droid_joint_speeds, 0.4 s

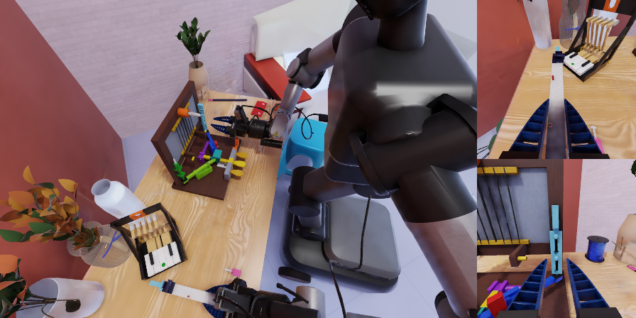R joints -36 -33 86 -79 63 79 38, 477 -154 136, 100 -1 1, -1 -100 0, 34. L joints 38 55 2 -101 42 -6 84, 303 488 112, 87 3 -49, 2 -100 -4, 26. Camera 220 458 796, 13 -55 -83, -97 -22 -1

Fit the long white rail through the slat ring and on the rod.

[0.00, 0.00, 0.00, 0.00, 0.00, 0.00, 0.00, 0.67, 0.30, -0.08, -0.25, -0.19, -0.46, -0.62, 0.52, 1.00]
